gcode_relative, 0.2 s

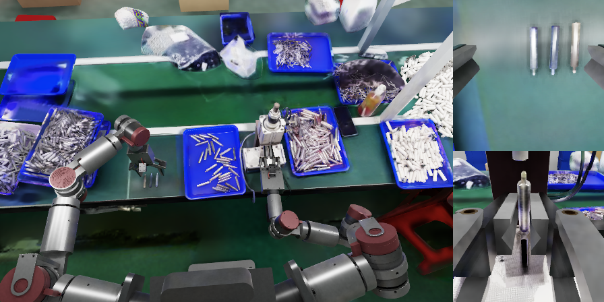R 507 -240 180, 98 -5 -17, -6 -100 -2, 9. L 464 255 87, -16 -6 -99, 6 100 -7, 81. Camera -16 -35 1322, 42 -3 -91, -8 -100 -1

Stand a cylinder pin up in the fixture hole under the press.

T1 G91 G1 X-0.6 Y0.4 Z-1.3 A0.0 B0.0 C0.0 S0.0
T2 G91 G1 X0.0 Y0.0 Z0.0 A0.0 B0.0 C0.0 S82.6
